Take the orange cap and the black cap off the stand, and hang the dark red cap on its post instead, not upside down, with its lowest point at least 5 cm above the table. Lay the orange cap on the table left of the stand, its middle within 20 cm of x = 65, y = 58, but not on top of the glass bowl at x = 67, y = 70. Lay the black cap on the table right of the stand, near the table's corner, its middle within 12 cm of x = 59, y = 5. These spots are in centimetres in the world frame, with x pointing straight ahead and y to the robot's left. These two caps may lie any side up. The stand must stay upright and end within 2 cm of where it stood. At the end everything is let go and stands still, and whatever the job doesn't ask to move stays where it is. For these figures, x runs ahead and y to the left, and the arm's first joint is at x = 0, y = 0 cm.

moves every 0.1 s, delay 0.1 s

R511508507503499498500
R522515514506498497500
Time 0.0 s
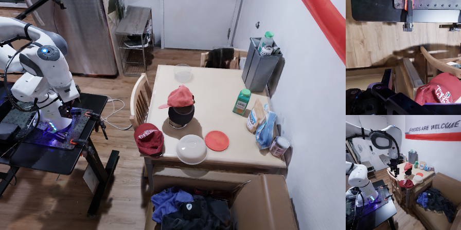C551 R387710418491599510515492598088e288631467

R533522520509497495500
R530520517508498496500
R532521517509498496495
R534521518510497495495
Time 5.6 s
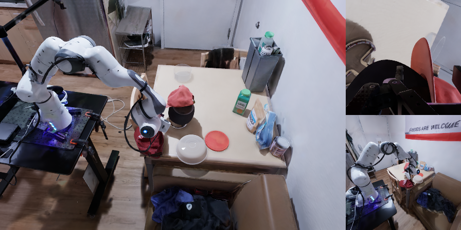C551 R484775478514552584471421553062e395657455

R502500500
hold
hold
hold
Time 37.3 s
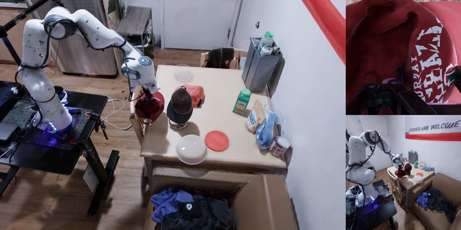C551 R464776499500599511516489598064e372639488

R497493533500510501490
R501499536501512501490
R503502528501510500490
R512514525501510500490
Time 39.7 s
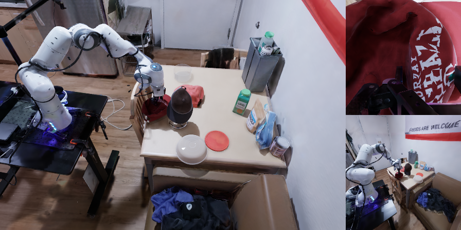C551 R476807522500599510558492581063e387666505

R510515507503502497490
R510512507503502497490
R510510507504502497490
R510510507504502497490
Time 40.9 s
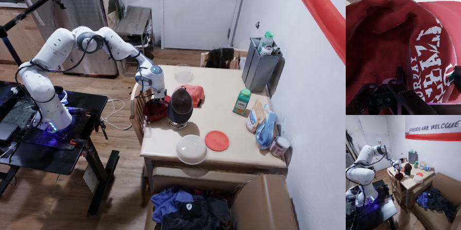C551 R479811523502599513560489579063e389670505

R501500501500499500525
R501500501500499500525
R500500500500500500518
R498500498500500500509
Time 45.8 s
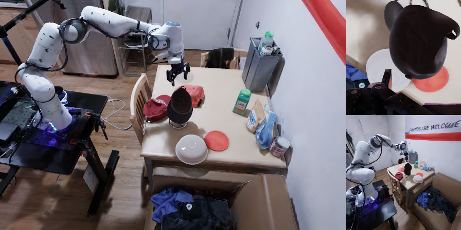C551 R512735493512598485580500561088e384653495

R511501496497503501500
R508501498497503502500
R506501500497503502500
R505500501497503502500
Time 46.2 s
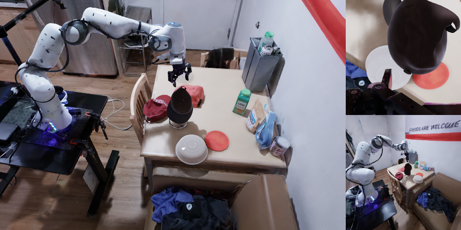C551 R513735492512598484580500560088e386655494

R504500501497503502500
R504501501497503502500
R505500501498502501500
R506497502
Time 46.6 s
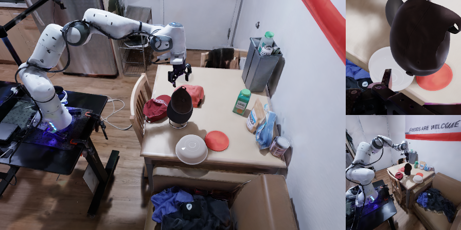C551 R513737491509598483581503559088e387656495

R506494502
R504493502
R501494501
R500497500
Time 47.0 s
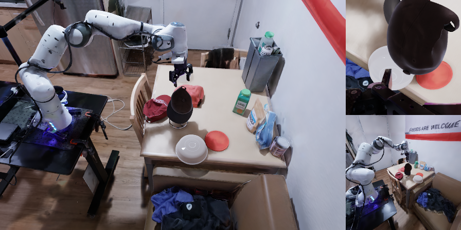C551 R515736492510598482581502558088e388658495

hold
R498500499
R498500499
R498500499
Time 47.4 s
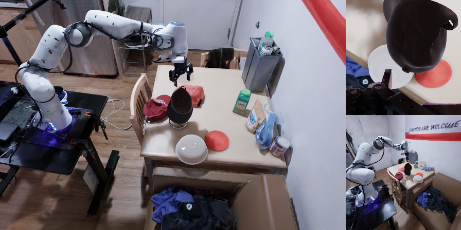C551 R515735492510598481581503558088e388658494

R498500500
R498501500
R498500500
R498500500
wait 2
R498513498499500499500
R499524497
R500525497
R503526497
R506523496498500497500
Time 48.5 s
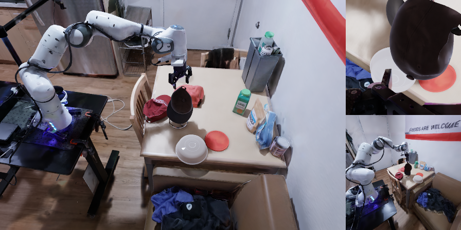C551 R513741491509598481581504558088e388658495

R508521496498500497500
R508516497498500497500
R509515497499500497500
R510513498499500496500
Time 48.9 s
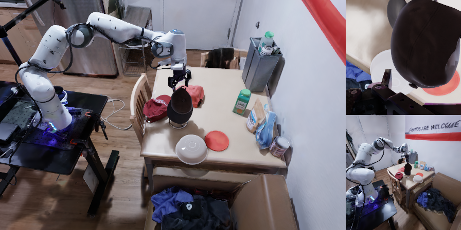C551 R513746490508598480581505558088e389659495

R510512497499500496500
R510513497500500497500
R509513497
R510513497
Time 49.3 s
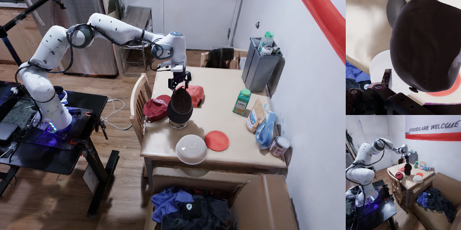C551 R513749490509598480581505558088e389660496

R510510498500500497500
R510508499500500497500
R510505500500499497500
R509504500500499497500
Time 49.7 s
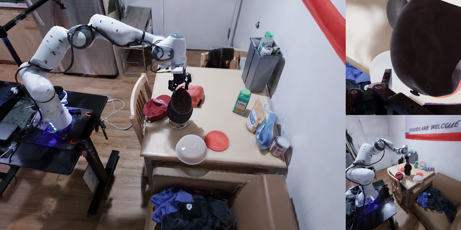C551 R513751489508598480581505558088e390661495

R509503500500500497500
R509503499500500497500
R508504499
R506503500
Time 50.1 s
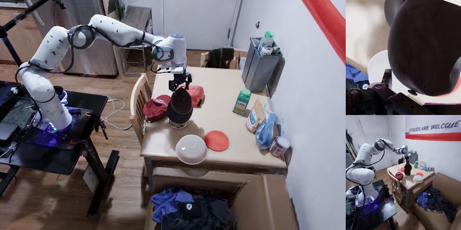C551 R514751489510597480581504558088e390661496

R504502500
R503500501
R502499502
R502498502
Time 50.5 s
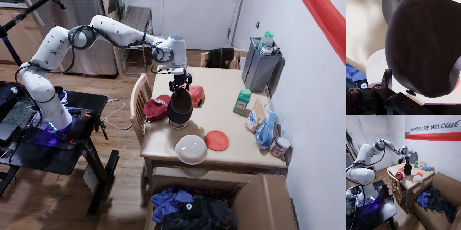C551 R515752489511597480581503558088e390662496

R501498501
hold
hold
hold
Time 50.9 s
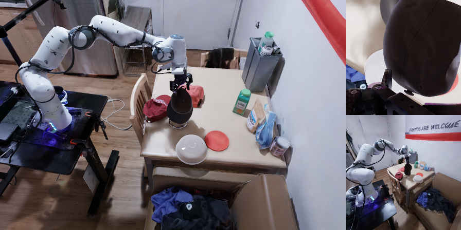C551 R516752489511597480581502558088e390662496

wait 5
R499500500500500500460
R499500500500500500460
R499500500500500500460
R499500500500500500460
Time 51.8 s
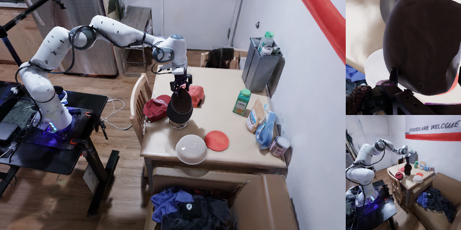C551 R516752489512597480582502558071e390662496

R498501501500499500460
R498501501500499500460
R498501501500499500460
R498501500500500500460
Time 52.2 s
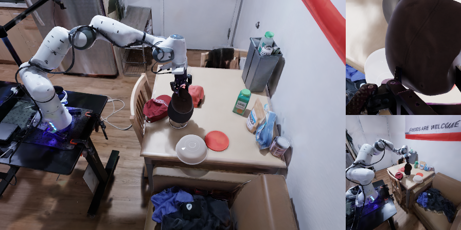C551 R516752489512597480581502558065e390662496

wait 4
R499490500498500498490
R500480500496500495490
R500470500493500493490
R500462499492500491490
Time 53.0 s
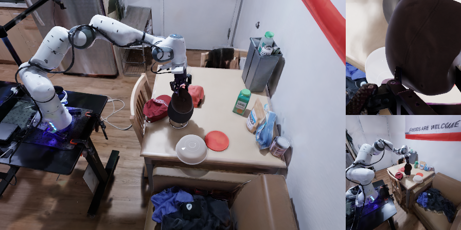C551 R516751489513597478581502558065e389662497

R499468498494500493490
R498478497496500496490
R498487494498501498490
R500492492
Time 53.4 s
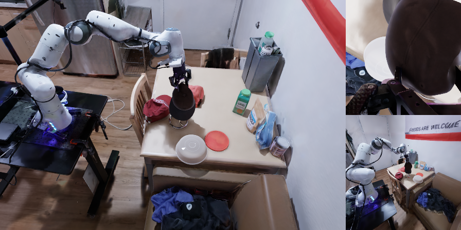C551 R516744491518595474581501559065e386659500

R500493492
R501492493
R501492495
R500494498
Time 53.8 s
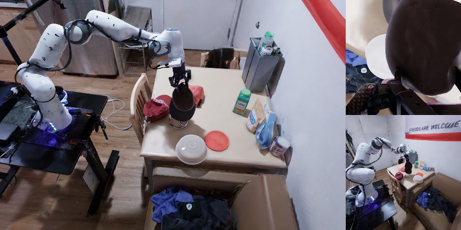C551 R516743489519594472582501558065e385658499

R500497500
hold
R500502502
R500503502
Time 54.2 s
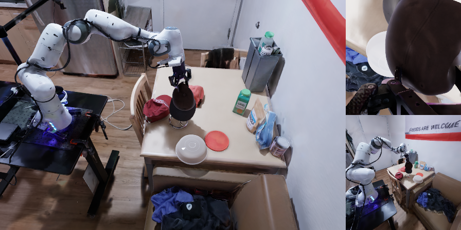C551 R515741488519594472582501558065e385657499

R500502501
hold
hold
hold
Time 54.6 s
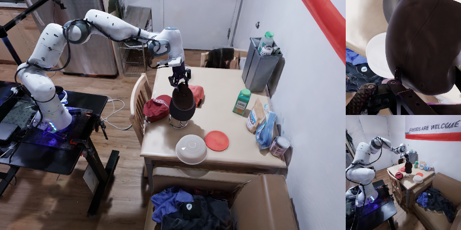C551 R515742489519594472582501558065e385657499

hold
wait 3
R498478496
R496456491
R492438486
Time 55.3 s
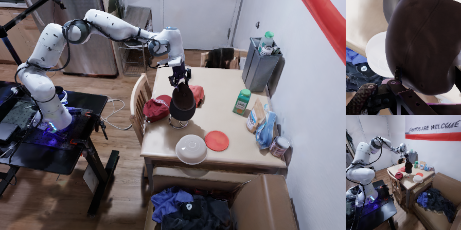C551 R516740488520594472581500558065e384656498

R487428482
R480440474499500503490
R475455469498499503490
R475474471497498504490
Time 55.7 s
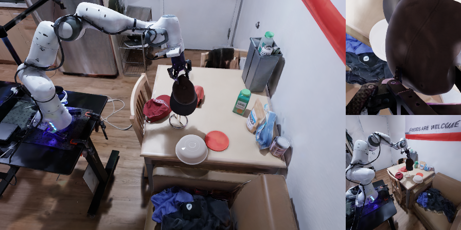C551 R514718481522593472582497557065e379647493

R469490468496498505490
R466497466496498505490
R464500462496498505490
R472500473497497503490
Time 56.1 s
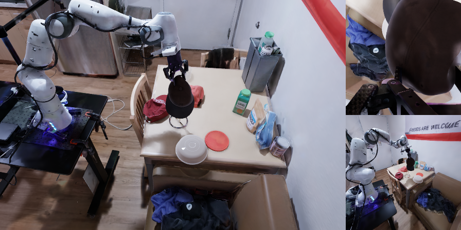C551 R508715472520593469582502557065e375642490

R472503473497497503490
R470506471495496503490
R474507475495496503490
R474519481492496504490
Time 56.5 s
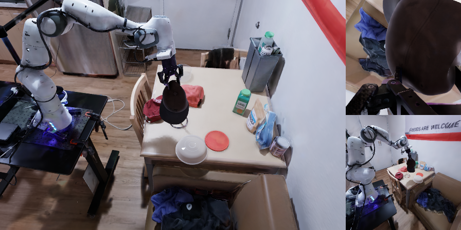C551 R501716463518592465581506558065e370637487

R475529488489496505490
R481526493491496504490
R486531500489497504490
R490534503487498503490
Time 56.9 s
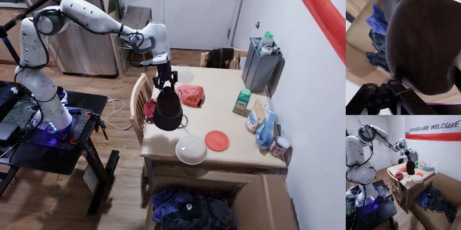C551 R494724461515589458578516561065e368636489

R492539504485498503490
R494544506483498504490
R495546506482498504490
R497545505482498504490
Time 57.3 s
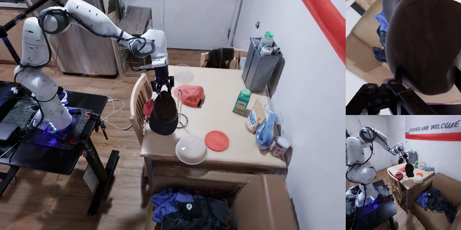C551 R489737464512584447574528561064e369640495

R501531501486499502490
R501530501486498502490
R501530501486498502490
R500534504484498502490
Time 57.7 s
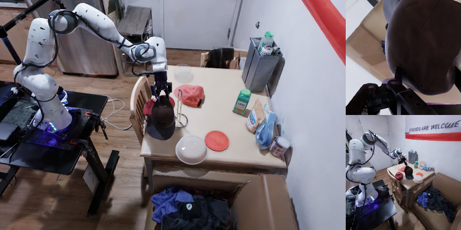C551 R487748467510578438571538559064e372646502

R503525502487499501490
R503527503486498501490
R504529504485498502490
R503534505483498503490
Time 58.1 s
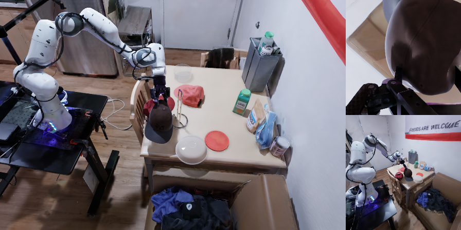C551 R485758469509571431568546557064e373653509

R504524503486499502490
R504526502485499502490
R503527502484500502490
R502529502483500502490
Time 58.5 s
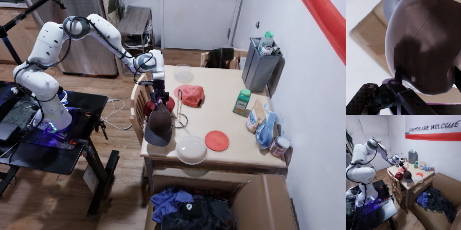C551 R484769472510565424564554554064e376663515

R503530501485500502490
R505528498487500501490
R507522496489501500490
R508515495491501500490
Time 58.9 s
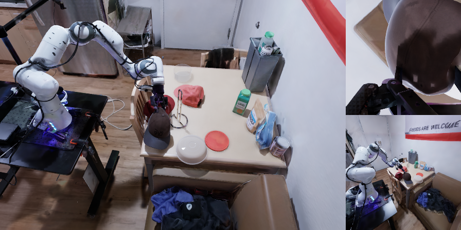C551 R482782474510557418561561550064e378673519

R508510495493502500490
R508505495494502500490
R507503494495503500490
R506502494496503499490
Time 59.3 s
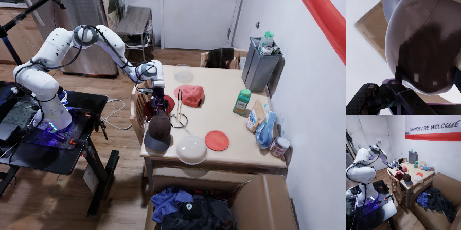C551 R483786474511554417561563549064e379678521

R505504495496503499490
R505506494496503499490
R505508494496502500490
R505509493497502500490
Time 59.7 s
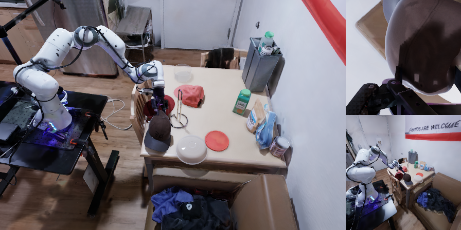C551 R483787474510554416561563548064e379680521

R505508493497502500490
R505507492497502500490
R505506492497502500490
R506506492498502500490
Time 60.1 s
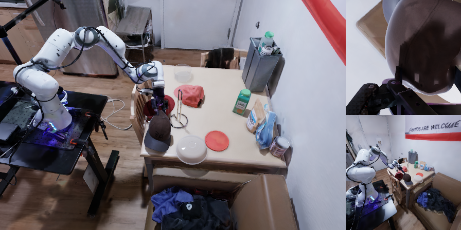C551 R483787475510553416561564547064e380680521

R506506492498502500490
R506506491498502500490
R505505491498502499490
R505505491
R505505491
